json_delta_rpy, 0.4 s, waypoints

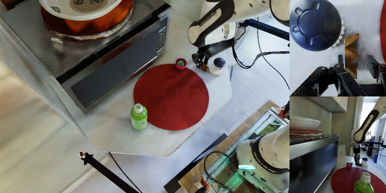R 453 -209 22, -20 3 -98, 18 98 0, 45. Camera 191 410 826, 34 -29 -89, -64 -77 0

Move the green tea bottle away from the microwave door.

{"arm": {"position": {"x": 3.6, "y": 1.3, "z": 23.5}, "rotation": {"roll": 0.2, "pitch": 0.2, "yaw": -0.1}}}
